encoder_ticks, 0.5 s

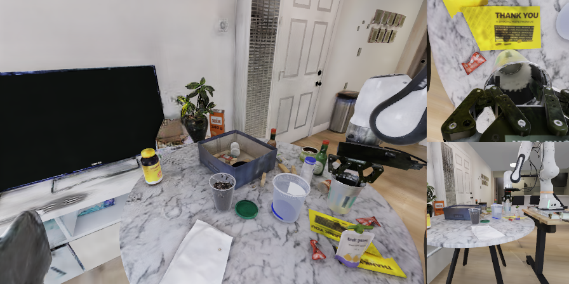R joints -2 3 -14 -159 3 163 59, 364 -106 126, -1 0 -100, 98 21 -1, 53. Camera 334 529 529, 65 -61 -45, -70 -72 -3
2027,2082,1894,236,2085,3908,2714,53

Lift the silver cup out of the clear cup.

2023,2154,1915,264,2139,3959,2683,54
